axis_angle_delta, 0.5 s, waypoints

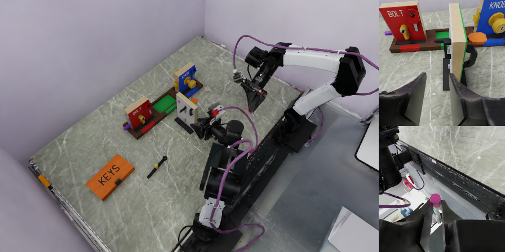R 154 -157 163, 3 75 -66, -13 -66 -74, 14. L 284 26 136, 100 -6 -6, -6 -100 -8, 36. Camera -47 446 939, 36 -41 -84, -75 -67 0

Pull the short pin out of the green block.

right position: -3.5 0.5 -0.6; rotation: -0.49 -0.32 0.81 22.3; gripper: 0.0
left position: -3.8 10.7 -0.8; rotation: 0.84 0.52 0.17 20.9; gripper: 3.6
